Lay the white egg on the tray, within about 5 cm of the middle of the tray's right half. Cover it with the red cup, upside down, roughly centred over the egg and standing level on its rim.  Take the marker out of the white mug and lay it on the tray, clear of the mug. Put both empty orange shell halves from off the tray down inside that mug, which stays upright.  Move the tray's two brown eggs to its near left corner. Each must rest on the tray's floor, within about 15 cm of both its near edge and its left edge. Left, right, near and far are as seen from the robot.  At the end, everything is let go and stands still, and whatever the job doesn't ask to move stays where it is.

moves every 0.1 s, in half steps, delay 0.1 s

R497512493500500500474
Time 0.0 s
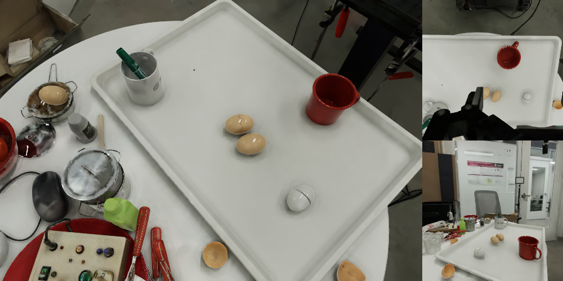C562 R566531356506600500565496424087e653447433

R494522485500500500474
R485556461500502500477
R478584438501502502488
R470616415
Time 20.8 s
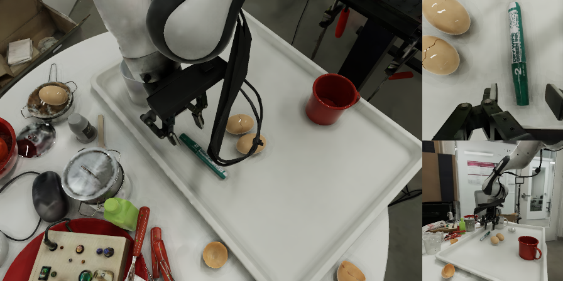C562 R491636322520595477417504444067e568503371

R671432492543576523517
R658450502538570523508
R637466511533564521500
R589494519522544515500
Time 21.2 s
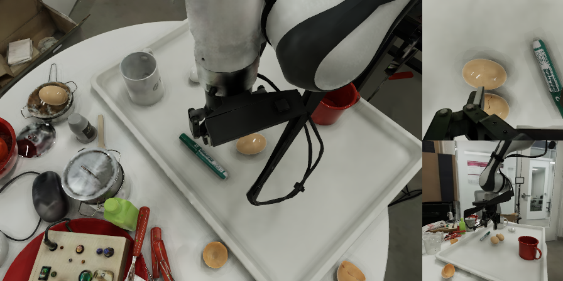C562 R514629317505600495403504477085e586487359

R545516524513526510500
R511516526505514507500
R491510524502508506500
R485504515
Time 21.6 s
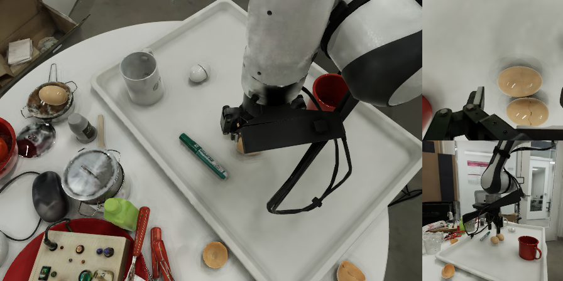C562 R521631319502600501401502488085e595484354

R489502505
R494502501
R493504499
R496504500
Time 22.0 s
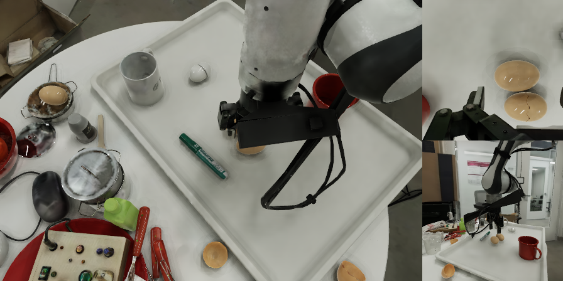C562 R520630320501600501401501489085e595484355

R497504499
hold
hold
R503502497
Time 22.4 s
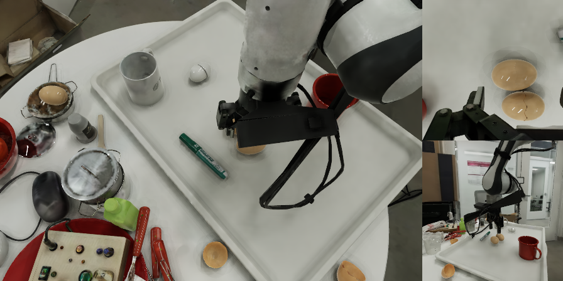C562 R519631320500600501401500489085e595484354

hold
hold
hold
hold
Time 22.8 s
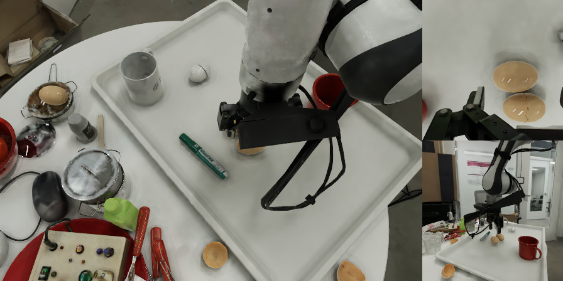C562 R519631320500600501401500489085e594484354

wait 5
R501510497499494498500
R503522497499490498500
R501544497500488500500
R497564499500488500500
R495568498500492500500
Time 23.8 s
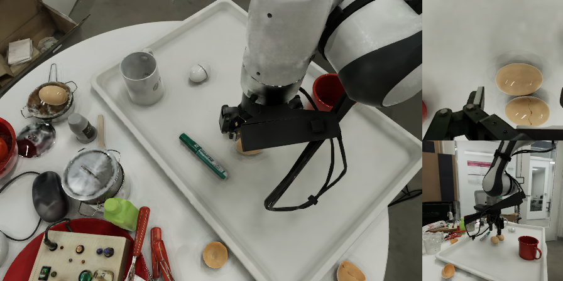C562 R521635320500600500401500486085e593486354

R492566497500494500500
R489552494
R488538492
R490524491
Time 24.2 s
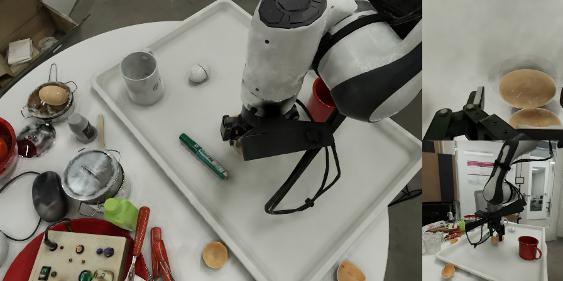C562 R521643321500600502401501484085e591491353

R490514491
R492508491
R492504492
R492504492496496500460
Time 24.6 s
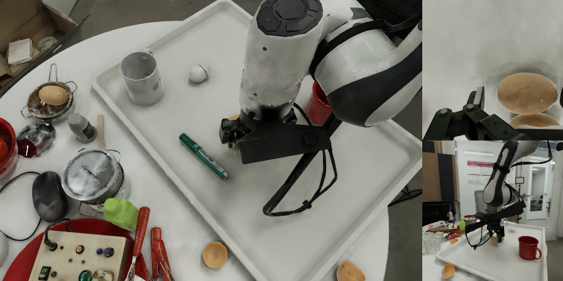C562 R521644320500600501401500484085e590493352

R495506493497496499460
R496506495497498499460
R498506494497500499460
R500506496498500501460
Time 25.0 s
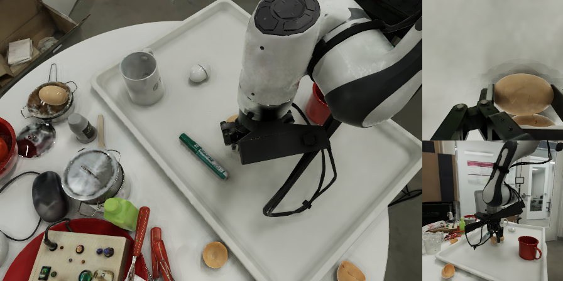C562 R520644320500600500402500483064e590493353

R501506497500500500460
R502506499500500500460
R502506499
R502506499
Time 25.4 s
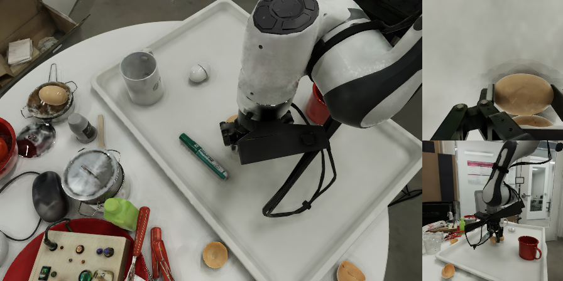C562 R520644319500600500402500483064e590493352

R502506499
R503506501
R503506501
R503504501
R503504501
R503504501
R503490501
R503476501
R522438499500490500490
R540400498500482500490
R586374498502460499490
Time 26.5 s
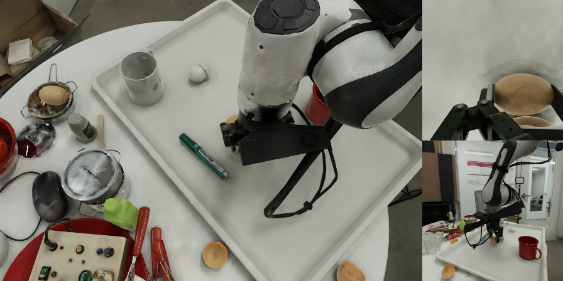C562 R520642318500600499402499479064e592490353

R630360503502442499490
R670368510504428498490
R689382519502420499490
R699412523502414499490
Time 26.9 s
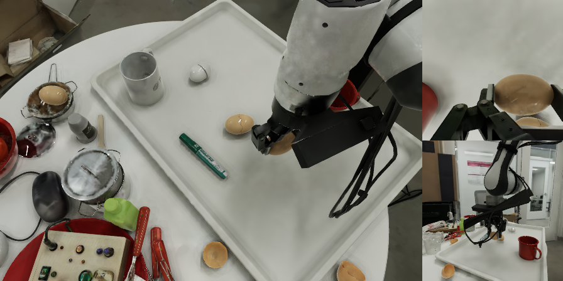C562 R538628313500600499413499450064e601478355

R702436524502412499490
R697468524500410500490
R690494523500410500490
R681518520500412500490
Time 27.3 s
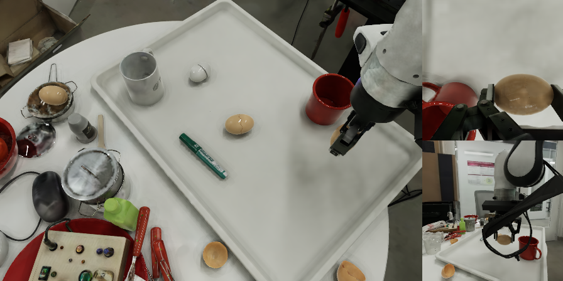C562 R567625312501600500444500417064e611468359

R669534519500416500490
R624554516501434502490
R582572515499452503490
R535570515499472503490
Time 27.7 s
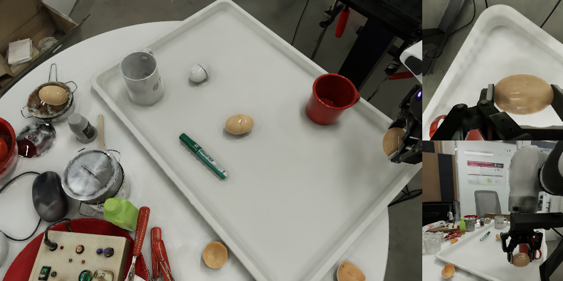C562 R590634312502600500476500403064e615470356

R508560514501484502490
R494542507501492502490
R491526499
R494508496
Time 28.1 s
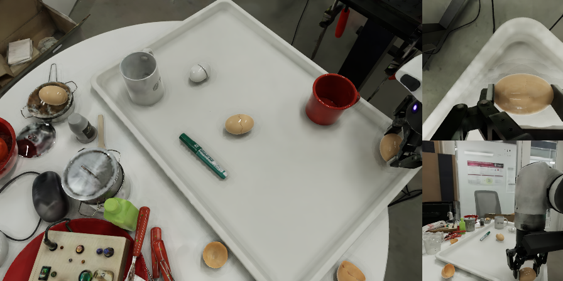C562 R591644315501600501480501402064e613477351

R498498496
R498496496
R499496498
R498496501
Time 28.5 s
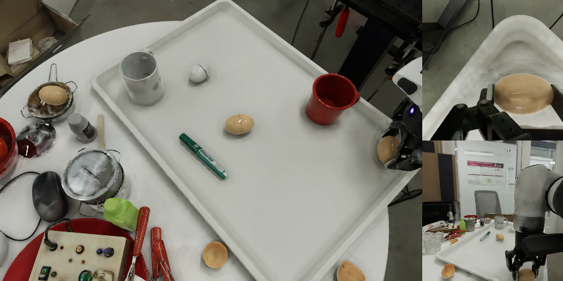C562 R591644314500600500480501402064e613478350

R498496501
R499496503498496501514
R499496503500498500513
R502496504500500500513
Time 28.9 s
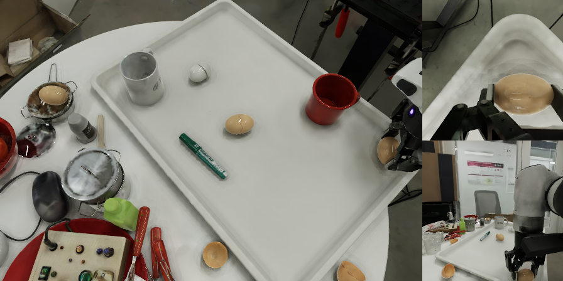C562 R591644314500600500483500401070e612478350

R502496504500502500506
R503494503
R503494503
R503494503
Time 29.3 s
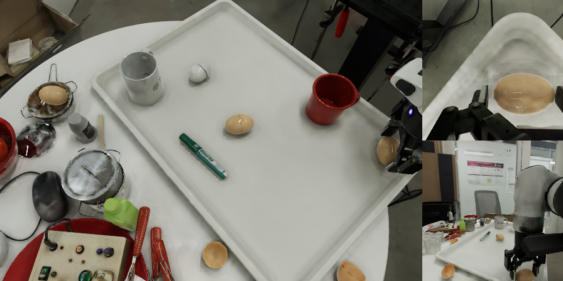C562 R591644314500600500483500402077e612478350

R503494503
R501494502
R500494500
R500494500
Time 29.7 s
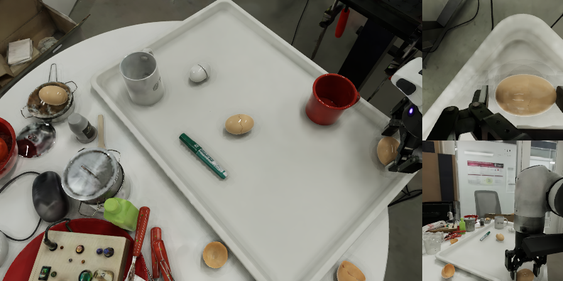C562 R591644314500600500482500402077e612478351

R500494500
R500494500
R500496500
hold
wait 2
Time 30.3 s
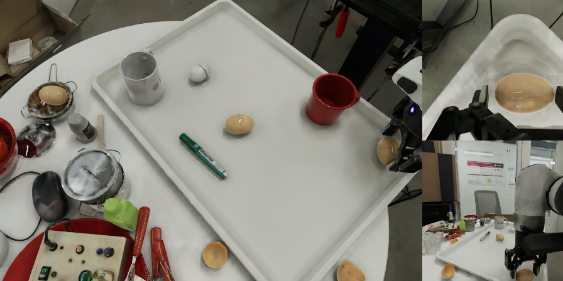C562 R591643314500600500482500402077e612476352

hold
R501488502
R500474500
R489438496500496500500
R479404492500492500500
R438396477501480502460
R404396463502468504460
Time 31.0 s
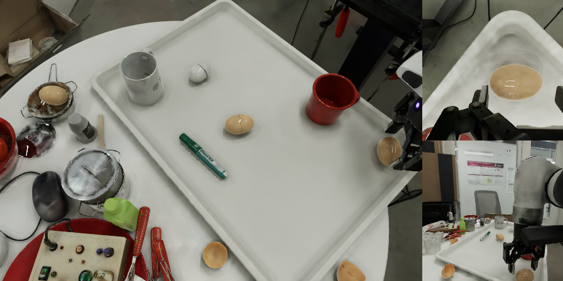C562 R588634311499600498485498401073e613472355

R372428450502458506460
R352460439501452508463
R340488431501450508473
R336508427501448508483
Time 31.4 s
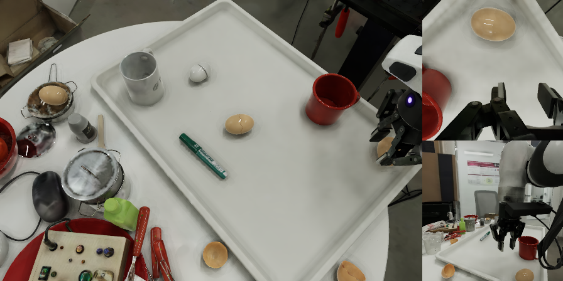C562 R569622304496600496506496400032e609467361

R332518422503446507494
R334526417503446507500
R337528409502446506500
R340528405501446506500
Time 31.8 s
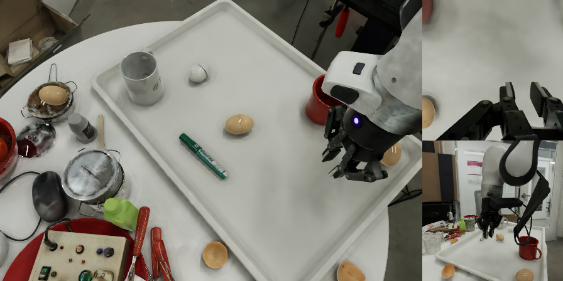C562 R544620295491599494531497405026e599473360

R341528403501446506500
R339528404501446506500
R338530402501446506500
R337530400498444505500
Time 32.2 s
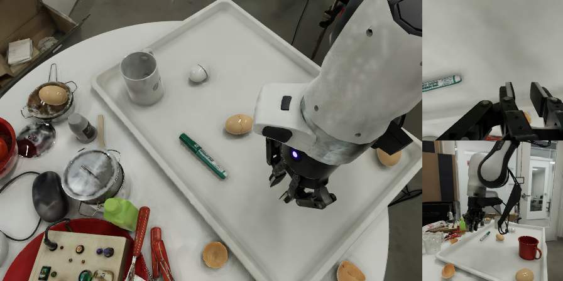C562 R520619284488599491554499416026e588484359

R353544406498450505500
R369556413497456503500
R412570431499470503500
R448576444500480500500
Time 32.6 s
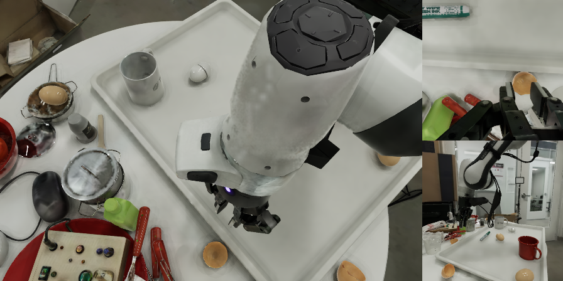C562 R500621275487598488570500428026e579498358

R477564456500488500500
R493546464499490498500
R499530472499492498500
R500520480499494498500
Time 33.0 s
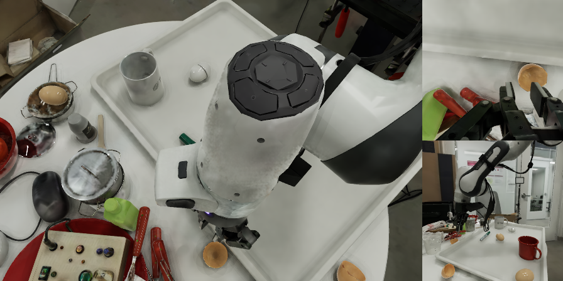C562 R497627272487598488572501430026e577508357

R502516484501494497500
R504518485501494497500
R503516486
R499512487
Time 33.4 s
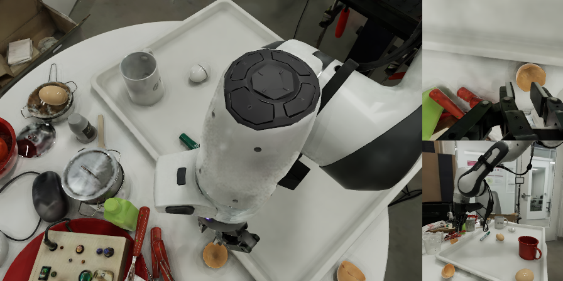C562 R498629271488599488573500432026e576511357

R499506492
R498500496
R499496498
R502494499
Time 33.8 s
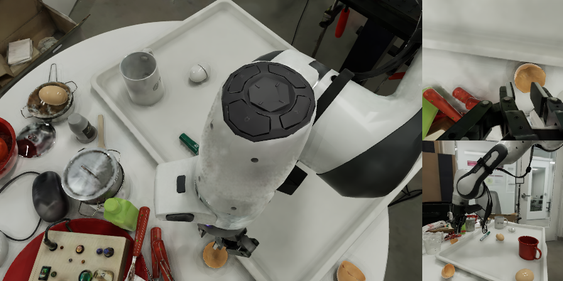C562 R497630270488598488574500432026e576513356

R503496501
R503498503
R503498503
R503498503
R503498503
R503498503
R503498503
R501512497499498498500
R499524492499496498500
R495544489
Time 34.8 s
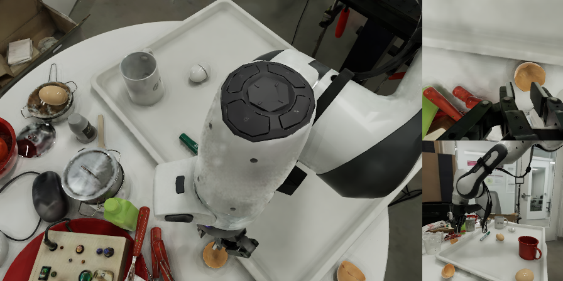C562 R498630270488599488574500433026e576514356

R491560484
R486566482
R483566481
R483554481
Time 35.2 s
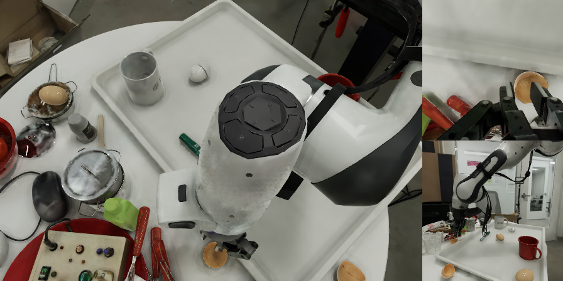C562 R498638270490599489575500434026e576520356

R483542481
R486526482
R487514484
R489508485
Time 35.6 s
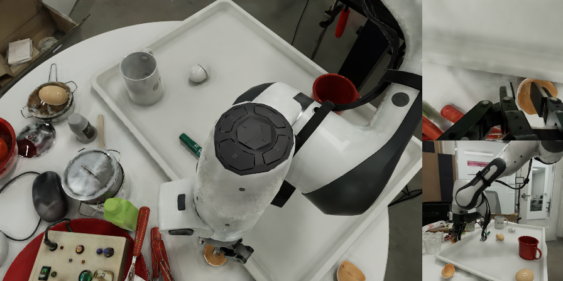C562 R497643269489599488575500434026e576527356

R491504489
R493504490498500501474
R494506492498500501474
R495508493498500501478
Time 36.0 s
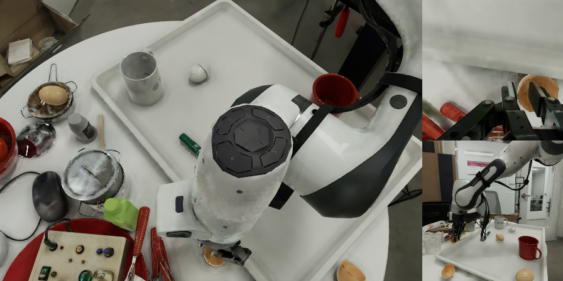C562 R496642268489599488575500434012e576529356

R498506494498498501488
R499506498500498500495
R500508500500500500495
R501506502500500500495
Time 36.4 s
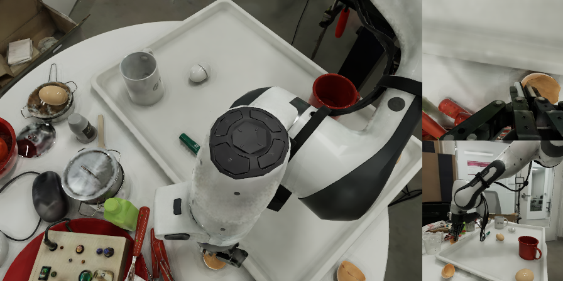C562 R495642267489599487575500434005e576530356

R501506502
R503506503
R503506503
R503506503
R503506503
R503506503
R503506503
R503506503
R502490504
R502474504
R495434524
R488394542502502499495
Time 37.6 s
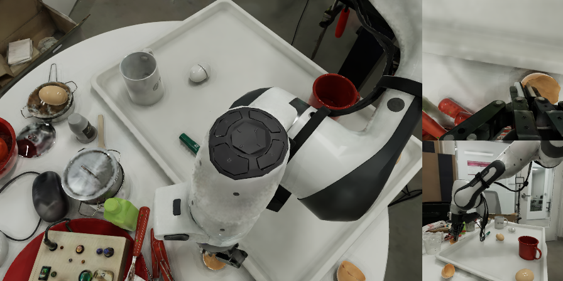C562 R495642267489599487575500434005e575528357

R469378590503504497495
R456372632505506496495
R450388667506506493495
R452408688508506492495
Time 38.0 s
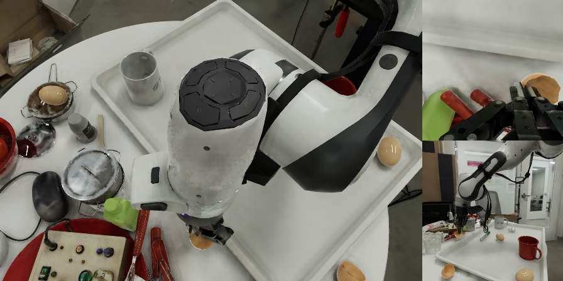C562 R487630280490599489573500432005e572516361

R457422690507506491495
R462428686505506491495
R464428679505506491495
R465426676506508493495
